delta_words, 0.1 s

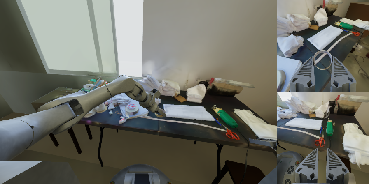R 671 508 383, -5 70 71, 100 0 7, 37. L 160 479 595, 54 75 39, 59 0 -81, 81. Base. Camera 592, 0 46 89, 100 0 0

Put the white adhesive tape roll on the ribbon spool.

R right 0 tipaway 0 close 1 L left 12 away 7 ccw 1 close 4 B500500500
